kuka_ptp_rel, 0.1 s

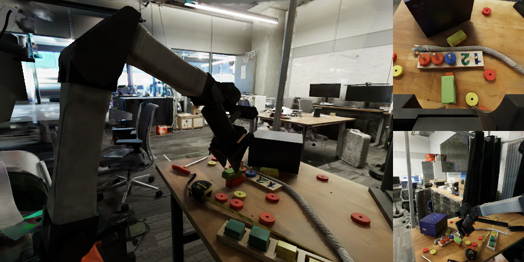R joints 4 102 79 -32 7 9, 431 16 84, 58 -7 -81, -12 -99 0, 52. Camera -2 -329 316, 64 74 -22, 76 -65 1

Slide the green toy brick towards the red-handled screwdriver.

PTP_REL {A1 0.18, A2 0.35, A3 0.21, A4 -0.04, A5 -0.19, A6 -0.11}
GRIP(52.3)
